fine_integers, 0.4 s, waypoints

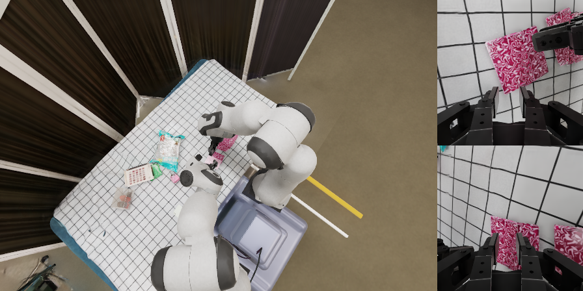R 353 -250 52, -5 55 -83, 7 -83 -55, 22. L 300 -175 54, -10 -41 -90, -22 -88 43, 26. Camera 161 -18 1190, 15 -24 -96, -85 -53 0
35321,-25034,5166,-25545,-1134,358,2230,29960,-17453,5423,26831,-3360,-663,2600

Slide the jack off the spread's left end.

35318,-25027,5157,-25539,-1139,355,2246,30234,-18722,5216,26869,-3346,-608,2608
